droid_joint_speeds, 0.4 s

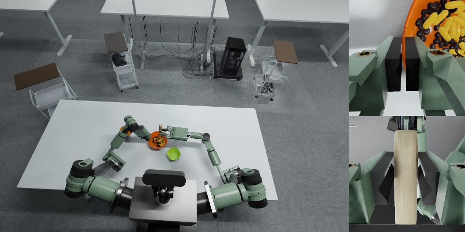R joints 124 -92 -96 -66 96 64 99, 462 71 197, 9 100 -4, -100 9 1, 21. L joints 47 96 -74 -93 -31 114 -51, 464 183 61, 6 -29 -96, 0 -96 29, 3. Camera -187 -33 1391, 55 1 -83, 5 -100 2

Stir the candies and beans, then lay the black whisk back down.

[0.12, 0.17, -0.01, -0.45, -0.19, 0.04, 0.57, 1.00, 0.00, 0.00, 0.00, 0.00, 0.00, 0.00, 0.00, 1.00]
